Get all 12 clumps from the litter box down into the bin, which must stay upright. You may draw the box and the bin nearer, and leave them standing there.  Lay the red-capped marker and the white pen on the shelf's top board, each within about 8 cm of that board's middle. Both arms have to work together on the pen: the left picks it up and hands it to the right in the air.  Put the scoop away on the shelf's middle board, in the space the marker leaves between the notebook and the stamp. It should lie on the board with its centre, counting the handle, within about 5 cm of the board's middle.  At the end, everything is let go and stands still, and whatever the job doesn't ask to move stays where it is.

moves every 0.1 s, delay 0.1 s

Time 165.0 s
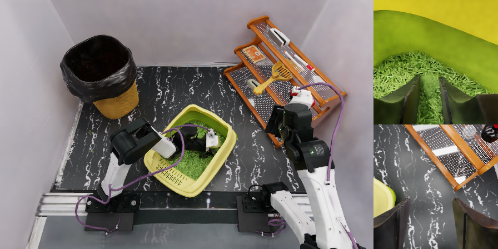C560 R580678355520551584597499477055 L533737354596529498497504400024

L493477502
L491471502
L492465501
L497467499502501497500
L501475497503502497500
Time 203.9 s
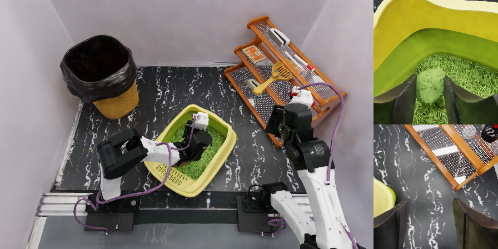C560 R580678355520551584597499477056 L502718374508528596599508489034

L494417504488515497500
L475432509492510501500
L465441512495506503500
L460443515498504503500
L459435517501503502500
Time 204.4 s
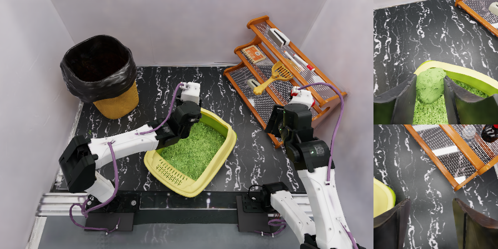C560 R580678355520551584597499477056 L498686377521530593598495480034

L456429521503503500500
L453427522505503499500
L445438525505503500500
L440449528505502502500
L435465531504503503500
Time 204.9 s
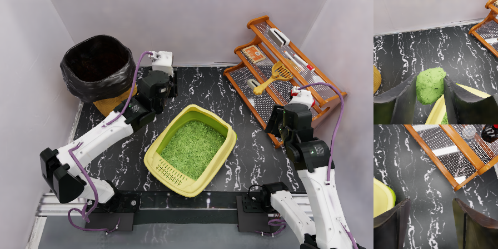C560 R580678355520551584597499477056 L476658388516523596599491485034

L434474534504503503500
L433482535504504503500
L435483536505505503500
L436482535506506502500
L436482537508506502500
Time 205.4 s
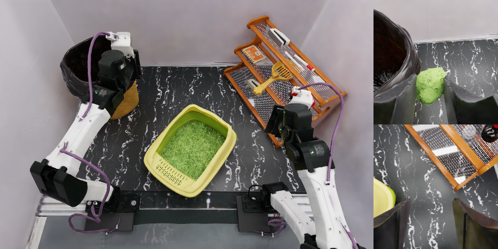C560 R580678355520551584597499477056 L443653402506522597600493496034

L437488538507506502500
L437495539505507503500
L444499534503507503500
L450497529504507503500
L467493522504508503500
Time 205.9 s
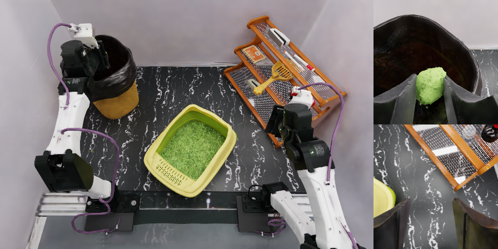C560 R580678355520551584597499477056 L413655413500523597600492502034

L478490518505508503500
L491487514506508503500
L498487510506507503500
L501487509505506503518
L500488508505505503518
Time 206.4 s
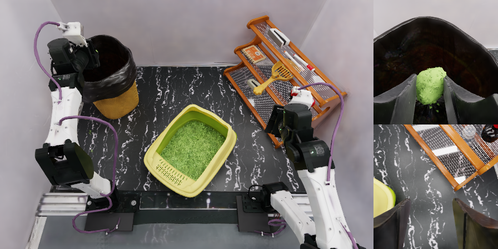C560 R580678355520551584597499477056 L405656416503523597600491499035

L499489508505505503514
L499489508505505503500
L499491507504504503500
L498494505502502502500
L500498503
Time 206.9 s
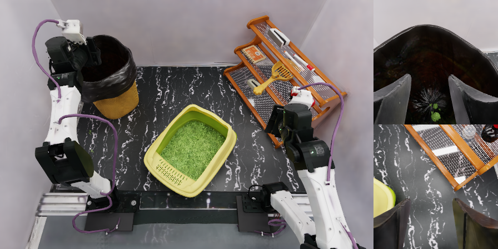C560 R580678355520551584597499477056 L405653418506519598600494495051

hold
hold
L499502499
L499502499
L499502499
L499502499
L499502499
L499502499
L499502499
L499502499
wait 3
L502501487
L503500474497500500500
L506498455496500500507
L509494438495500500507
